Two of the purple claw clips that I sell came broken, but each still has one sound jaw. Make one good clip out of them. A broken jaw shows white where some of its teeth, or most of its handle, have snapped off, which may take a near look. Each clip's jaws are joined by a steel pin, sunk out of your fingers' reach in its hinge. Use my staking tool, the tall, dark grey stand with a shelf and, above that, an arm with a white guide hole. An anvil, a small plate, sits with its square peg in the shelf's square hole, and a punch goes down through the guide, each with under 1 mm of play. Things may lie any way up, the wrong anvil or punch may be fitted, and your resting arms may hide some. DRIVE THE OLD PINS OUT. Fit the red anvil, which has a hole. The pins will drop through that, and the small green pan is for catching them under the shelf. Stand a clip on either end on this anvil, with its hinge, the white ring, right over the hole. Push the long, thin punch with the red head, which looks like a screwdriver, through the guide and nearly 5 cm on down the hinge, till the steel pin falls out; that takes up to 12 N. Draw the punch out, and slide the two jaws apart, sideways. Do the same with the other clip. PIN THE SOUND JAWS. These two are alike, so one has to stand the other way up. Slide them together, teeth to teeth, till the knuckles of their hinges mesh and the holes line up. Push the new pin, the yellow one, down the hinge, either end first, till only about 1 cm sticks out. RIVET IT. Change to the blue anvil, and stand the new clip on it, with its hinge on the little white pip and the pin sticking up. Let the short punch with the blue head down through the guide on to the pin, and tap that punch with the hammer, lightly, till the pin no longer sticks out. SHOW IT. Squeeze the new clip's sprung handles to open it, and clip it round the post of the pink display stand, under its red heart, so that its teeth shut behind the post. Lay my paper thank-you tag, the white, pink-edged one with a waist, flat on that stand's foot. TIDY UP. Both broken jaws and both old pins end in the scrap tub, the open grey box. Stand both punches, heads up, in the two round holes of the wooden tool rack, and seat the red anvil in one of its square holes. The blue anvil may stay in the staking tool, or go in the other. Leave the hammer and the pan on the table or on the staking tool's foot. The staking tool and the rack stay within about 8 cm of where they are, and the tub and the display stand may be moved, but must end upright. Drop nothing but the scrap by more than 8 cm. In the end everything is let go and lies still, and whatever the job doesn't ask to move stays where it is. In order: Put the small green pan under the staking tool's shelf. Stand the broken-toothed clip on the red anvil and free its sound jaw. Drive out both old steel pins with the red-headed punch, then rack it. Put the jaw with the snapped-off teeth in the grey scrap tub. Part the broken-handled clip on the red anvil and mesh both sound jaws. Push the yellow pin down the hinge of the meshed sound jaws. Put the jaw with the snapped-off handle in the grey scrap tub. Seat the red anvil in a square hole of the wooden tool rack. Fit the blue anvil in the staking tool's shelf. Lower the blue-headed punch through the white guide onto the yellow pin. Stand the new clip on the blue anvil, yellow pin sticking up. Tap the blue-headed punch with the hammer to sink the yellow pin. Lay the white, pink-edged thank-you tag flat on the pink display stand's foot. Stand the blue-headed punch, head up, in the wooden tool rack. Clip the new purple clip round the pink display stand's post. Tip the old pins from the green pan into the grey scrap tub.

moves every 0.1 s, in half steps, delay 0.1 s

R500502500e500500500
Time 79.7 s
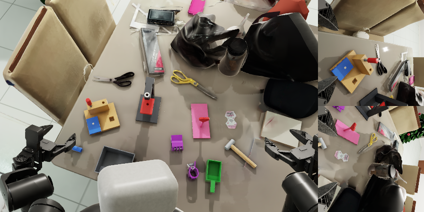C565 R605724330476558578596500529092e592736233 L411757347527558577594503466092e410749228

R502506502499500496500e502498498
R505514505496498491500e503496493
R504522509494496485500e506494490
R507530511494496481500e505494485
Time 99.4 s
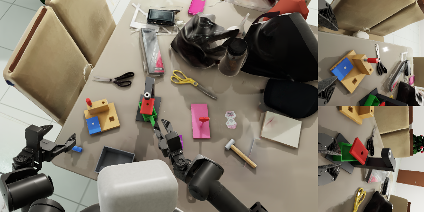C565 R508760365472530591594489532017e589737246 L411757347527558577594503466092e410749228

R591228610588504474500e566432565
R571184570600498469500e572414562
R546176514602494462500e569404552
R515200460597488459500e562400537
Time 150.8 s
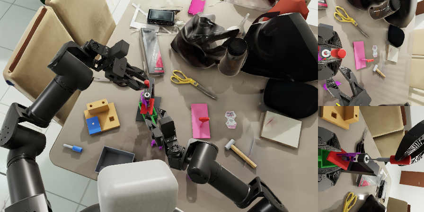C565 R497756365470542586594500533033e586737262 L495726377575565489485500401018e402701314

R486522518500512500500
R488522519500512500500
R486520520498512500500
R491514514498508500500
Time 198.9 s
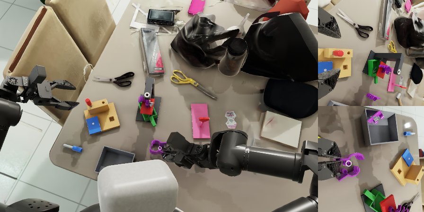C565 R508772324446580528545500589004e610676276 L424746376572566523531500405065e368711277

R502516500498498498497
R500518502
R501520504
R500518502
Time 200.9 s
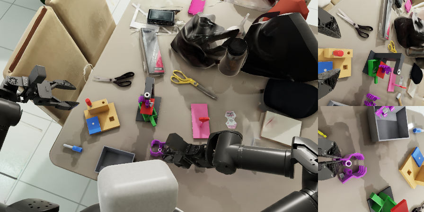C565 R508782325447581525544501590004e607680281 L424746376572565523531500405065e368711277

R505508503
R507506503
R508506500
R508508500
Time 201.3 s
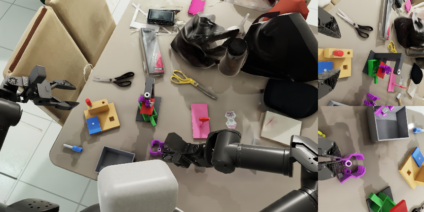C565 R507782325448581525544501590004e607680282 L424746376572565523531500405065e368711277

R508508500
R508506500
R508506500
R508506500
R506506501
R506506501
R508506500
R508506500
R506506501
R507504503
R505502505
R506502509
R507502511
R509502510
R506502509
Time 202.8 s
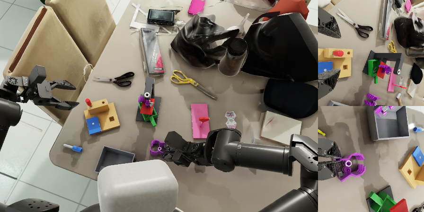C565 R508782326448582525544501590004e606680283 L424746376572565523531500405065e368711277

R507502511
R507502511
R507502511
R507502511
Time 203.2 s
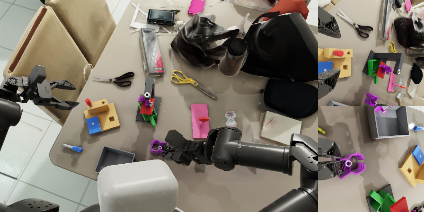C565 R508782327448582524544501590003e606680283 L424746376572565523531500405065e368711277

R507502511
R507502511
R507502511
R507502513
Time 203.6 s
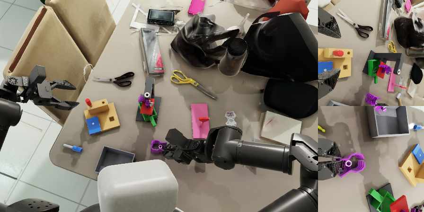C565 R509782329448582524544501590003e606680283 L424746376572565523531500405065e368711277

R507502513
R506502509
R506502507
R503502505
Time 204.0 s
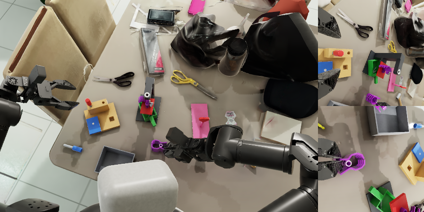C565 R509782330448582525544501590003e606679283 L424746376572565523531500405065e368711277

R503502505
R503502503
R505502503
R505502503
R503502503
R503502503
R503502503
R502502502
R502502502
R502502502
R502502502
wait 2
R500500500
R500500500500500500514
R502500500500500500509
R498500498500500500507
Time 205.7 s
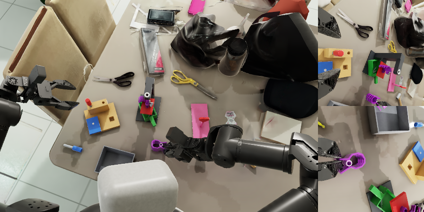C565 R510782331449582525544500590008e606679283 L424746376572565523531500405065e368711277

R495496497
R495496495
R495498497
R496498499
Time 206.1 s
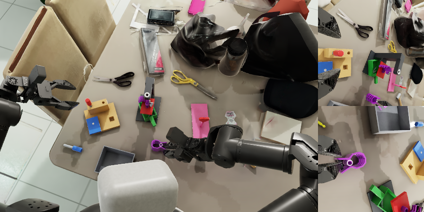C565 R510783330449582525545500590012e606679283 L424746376572565523531500405065e368711277

R503488497
R509480494
R513476495
R513476495
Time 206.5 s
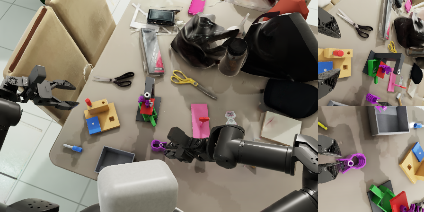C565 R511780329449582525544501590012e607678281 L424746376572565523531500405065e368711277

R515476494500500500512
R515476494500500500512
R515476494500500500509
R515476494
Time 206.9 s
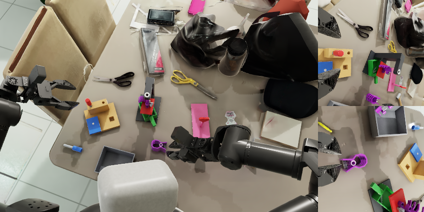C565 R514775328449582525544501590022e610676276 L424746376572565523531500405065e368711277

R515474494
R513474493
R509478496
R515484494
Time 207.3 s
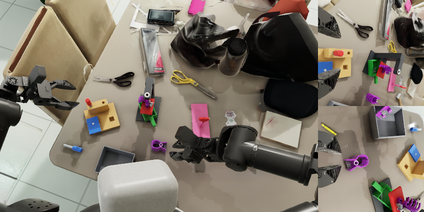C565 R517771326449582524544501590023e612675272 L424746376572565523531500405065e368711277

R523490491
R526492488
R526492486
R524492488
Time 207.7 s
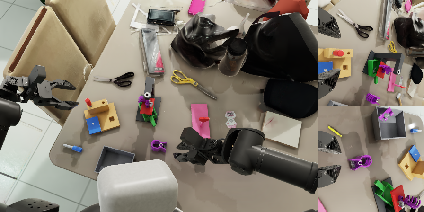C565 R522768324448582524544501590023e615675265 L424746376572565523531500405065e368711277

R523492491
R521492491
R515496494
R513496493
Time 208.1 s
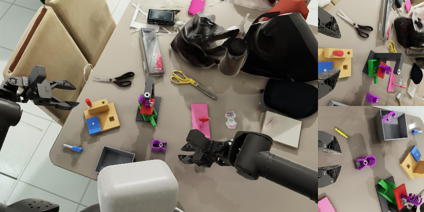C565 R525767322448582525544501590023e617676259 L424746376572565523531500405065e368711277

R515496493
R515496493
R515496493
R513496493
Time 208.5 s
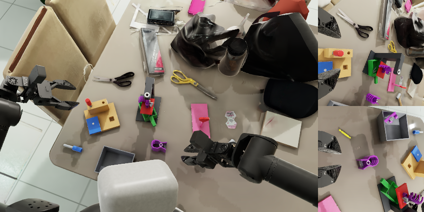C565 R529766321448582525544501590023e618677254 L424746376572565523531500405065e368711277

R511496495
R509496496
R509498496
R509498496
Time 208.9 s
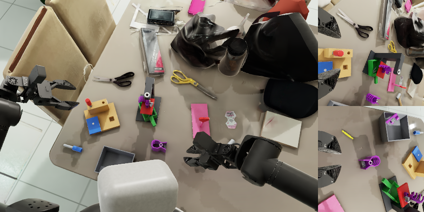C565 R530765320448582525544501590023e619678251 L424746376572565523531500405065e368711277

R507498496
R508498498
R508498498
R506498499
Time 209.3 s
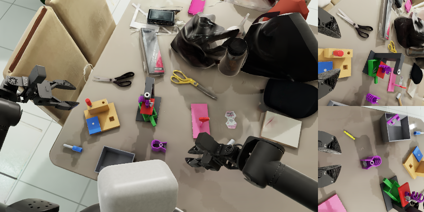C565 R532765319448582525544501590023e619678248 L424746376572565523531500405065e368711277

R505498497
R507498496
R506498499
R506498499
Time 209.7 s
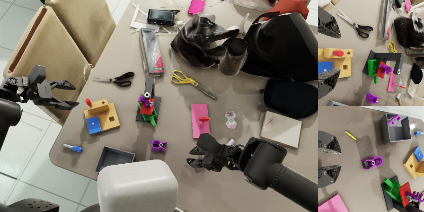C565 R533765318448582524544501590023e620679246 L424746376572565523531500405065e368711277

R506498499
R506496499
R508496498
R506498501
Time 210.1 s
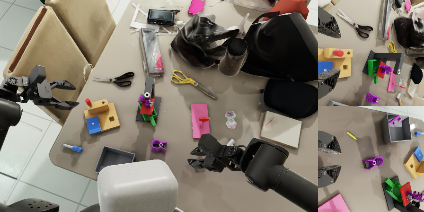C565 R534764318448582524544501590023e620680245 L424746376572565523531500405065e368711277

R502498502
hold
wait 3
R498500502502498500500e500500500
R497498505504496499500e500500502
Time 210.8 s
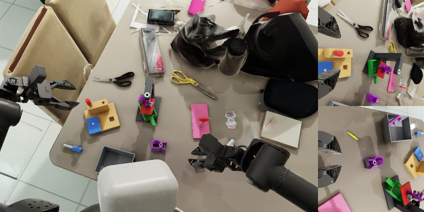C565 R535764318449582525544500590023e620680244 L424746376572565523531500405065e368711277

R491498506506492499500e499498506
R486498509510486498500e499496513
R482496510514480497500e500496516
R477496509515476494500e498496519
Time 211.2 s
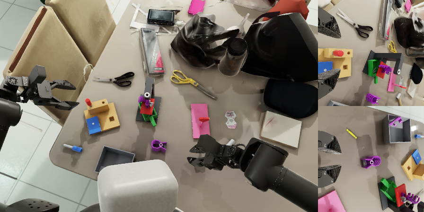C565 R533763320448581526537494593023e620679246 L424746376572565523531500405065e368711277

R472494511515472494500e498496525
R464494506517468494500e496496528
R464498502519464494500e496496528
R457498491519458494500e495496530
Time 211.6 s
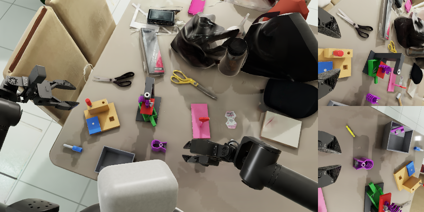C565 R527761322446580525516480597023e619678251 L424746376572565523531500405065e368711277

R455502484519454492500e493498532
R456506477520452489500e492500535
R454508469522448489500e490500537
R454512459520444487500e490502539
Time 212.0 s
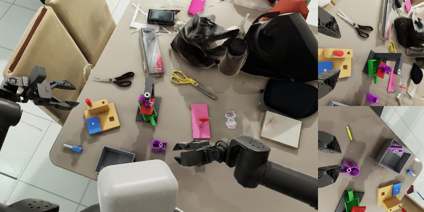C565 R517761319444581519480465592023e618678258 L424746376572565523531500405065e368711277

R460518452519442485500e489504540
R466520450521440485500e487506540
R474526449521440483500e485506540
R482530449522440481500e485510540
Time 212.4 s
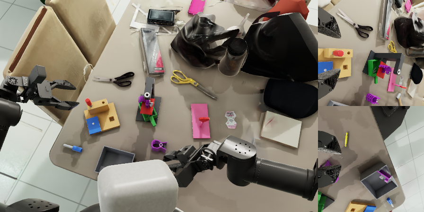C565 R510764309447585508440456567023e615679266 L424746376572565523531500405065e368711277

R491534453524440478500e482512539
R496536454524442478500e482514539
R499534461524444478500e482514537
R505534468524446480500e481514535
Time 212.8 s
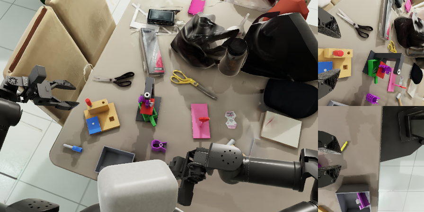C565 R509772300462592504410462520023e611681274 L424746376572565523531500405065e368711277

R508532480526448480500e480516531
R511532487526452478500e480518531
R509528494525456482500e480516529
R509524502525462484500e483516524
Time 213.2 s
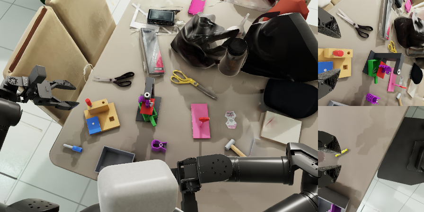C565 R511777298472596510405474484023e608684280 L424746376572565523531500405065e368711277

R510520508525466482500e483516522
R504516507521468485500e482516521
R500512510520474489500e485514516
R501510514518480490500e489512513
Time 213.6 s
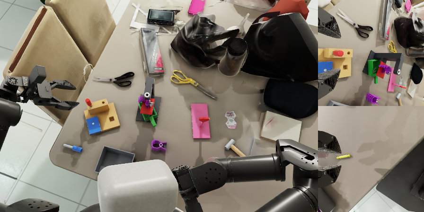C565 R512781300480595522410490458023e604686284 L424746376572565523531500405065e368711277

R500506508515482493500e490510510
R497504507511486495500e494506508
R500504502505492497500e495504505
R502504498e498502502
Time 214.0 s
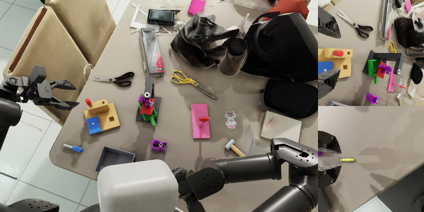C565 R512782303481594529415499448023e603688286 L424746376572565523531500405065e368711277

hold
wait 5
R500512500
R500524500
R500530498
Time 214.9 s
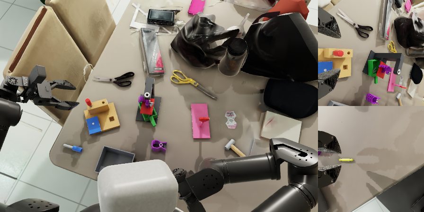C565 R512784303481594530415500447023e602689287 L424746376572565523531500405065e368711277

R500530498
R500530498
R500520498
R500510498
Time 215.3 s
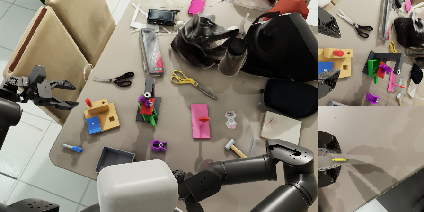C565 R512789303482594529415500447023e601692287 L424746376572565523531500405065e368711277

R500508500
R500508500
R500508500
R500504500500500500477
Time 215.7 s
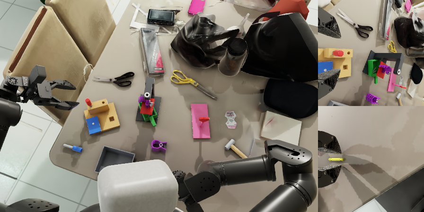C565 R512791302482594529415500447023e601693287 L424746376572565523531500405065e368711277

R500502500500500500477
R500500500500500500485
hold
hold
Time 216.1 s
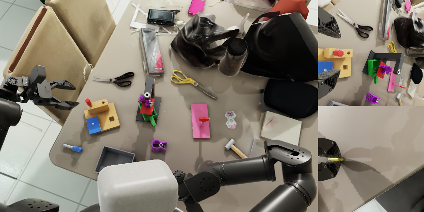C565 R512791302481594529415500447005e601693287 L424746376572565523531500405065e368711277

hold
R500488500
R500476502
R499468504500502500496
R499466504
R497466503
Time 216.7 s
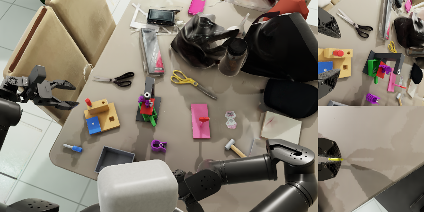C565 R513787302482594528415500447005e601691287 L424746376572565523531500405065e368711277

R498466502
R498466502
R499476504500500502496
R497476507497504505496
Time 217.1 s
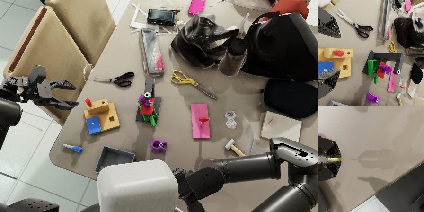C565 R513781302482594528415500448005e603688286 L424746376572565523531500405065e368711277

R499470504494508508496
R500466508494510508496
R500468508494510508496
R498470509495508507496
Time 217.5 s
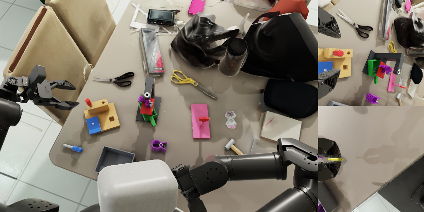C565 R513776303479595524412492454005e605684283 L424746376572565523531500405065e368711277

R500468508494512508496
R500468508490514510496
R501468512490514510496
R503476512495510505496
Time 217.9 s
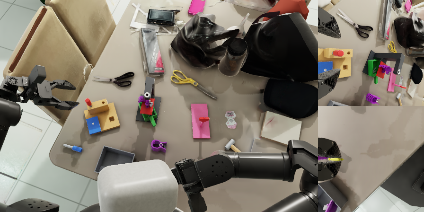C565 R513771303475595519409484462005e608682280 L424746376572565523531500405065e368711277

R501474512495512507496
R500472510490514510496
R501468514490516510496
R503476512494512508496
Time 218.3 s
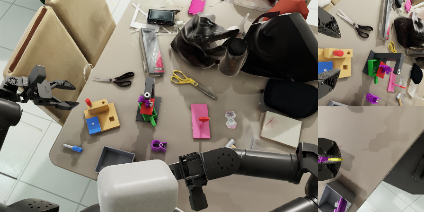C565 R513766304471595515407476472005e610680277 L424746376572565523531500405065e368711277

R503476512494510508496
R502472510492514508496
R501468514492516510496
R500476510494510508496
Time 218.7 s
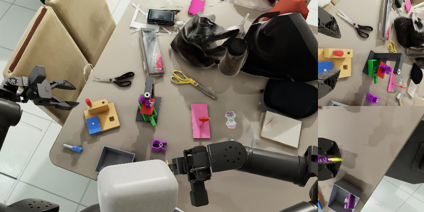C565 R513761305467594511407469483005e612678273 L424746376572565523531500405065e368711277

R503476512494510508496
R502472510490514509496
R503468514490516509496
R503476512494512508496
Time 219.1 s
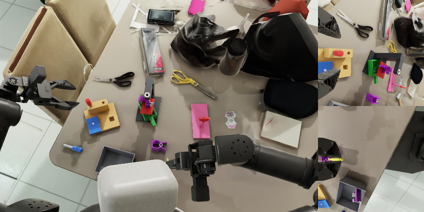C565 R513756306462592507408462493005e613677270 L424746376572565523531500405065e368711277

R504488507498506502496
R501496504
R498496502
R498496502
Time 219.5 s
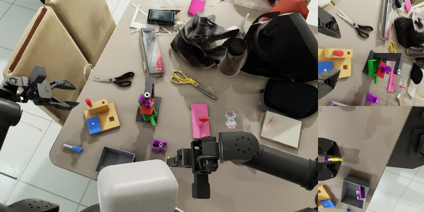C565 R514754307460592507408460498005e614677269 L424746376572565523531500405065e368711277

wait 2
R497500497497500503496e502502498
R490504482488504509496e501504496
R482510465473512516496e503508493
R475512454460518523496e504514491
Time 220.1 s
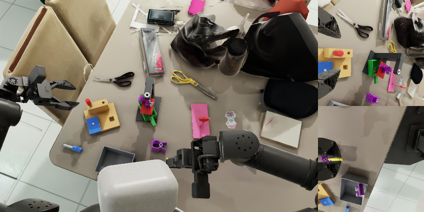C565 R512753305456590502410456503005e614677268 L424746376572565523531500405065e368711277

R468508452451526530496e504518489
R463502457444534533496e505520487
R463496472441540536496e505522487
R468492495439548537496e504522483
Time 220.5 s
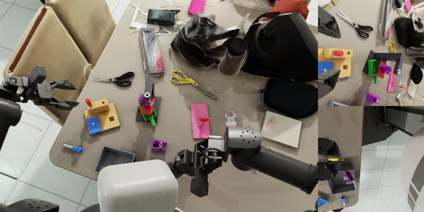C565 R504753296434573483427444539005e615681266 L424746376572565523531500405065e368711277

R477492517437556537496e506522480
R491502543440562534496e505520478
R510516563443566529496e505520478
R532530577447566527496e505518478
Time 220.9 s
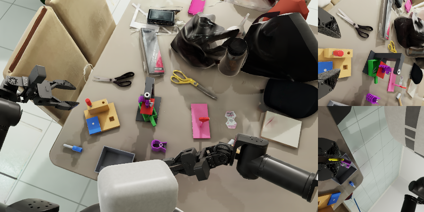C565 R499750304409541494476460589005e616685262 L424746376572565523531500405065e368711277

R549546581452566521496e504518481
R564562576456562512496e504514481
R570566562463554508496e504512483
R567564550470546505496e503510485
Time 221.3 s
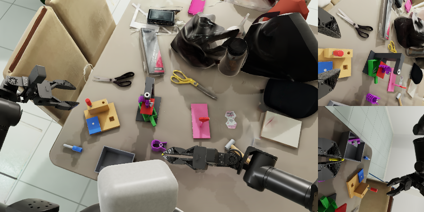C565 R509758320408532521518487598005e617688258 L424746376572565523531500405065e368711277

R555554533478534503496e502508489
R535534517488520501496e501504494
R515516505496508499496e501502496
R506504501
